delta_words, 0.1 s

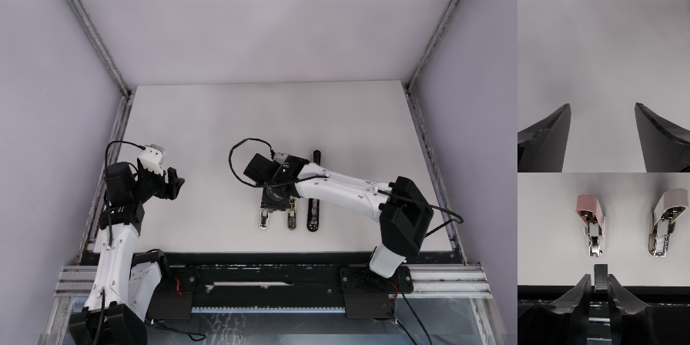R 10 842 358, -10 94 32, 99 14 -10, 12. L -284 797 436, 38 43 82, 91 0 -41, 59. Camera 957, -3 87 49, 100 3 0

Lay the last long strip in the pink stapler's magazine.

R left 20 down 17 near 18 cw 2 tipright 1 close 5 L right 0 tipaway 0 open 1
